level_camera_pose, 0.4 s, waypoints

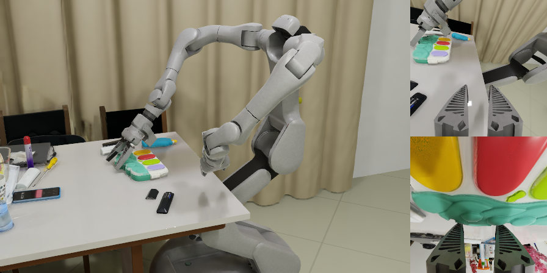R -394 801 1866, -60 72 -35, 51 0 -86, 94. L 32 742 1651, 0 64 77, 96 -22 19, 65. Camera 827, 0 34 94, 100 0 0
R401700716440572465551500414094 L508685663500564577596478519065

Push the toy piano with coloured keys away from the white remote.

R410700716444576468550500413096 L508685663500564577596478519066
